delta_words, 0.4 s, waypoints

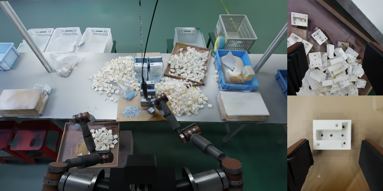R 140 1288 696, 29 94 20, 55 0 -83, 46. L -466 1270 585, 1 95 31, 79 -20 59, 51. Camera 1311, -2 83 56, 100 2 0

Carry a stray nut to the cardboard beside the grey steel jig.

R right 4 up 36 near 14 tipnear 1 ccw 6 tipleft 1 close 12 L left 10 up 15 away 33 cw 13 tipleft 5 close 32
